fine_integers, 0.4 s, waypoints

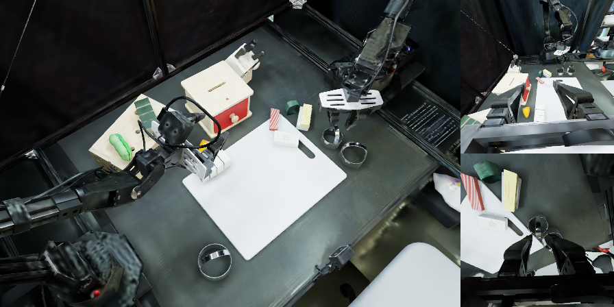R -82 -233 84, -1 1 -100, -59 -81 0, 33. L 44 91 233, 14 -98 -17, -99 -13 -9, 60. Camera -305 331 833, 39 -33 -86, -63 -77 0
-8232,-23265,8421,-29815,9750,166,3262,4433,9087,23301,14024,-13313,12787,6000

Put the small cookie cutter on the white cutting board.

-7885,-23242,7575,-29848,9843,86,3246,4433,9085,23306,14024,-13312,12787,6000
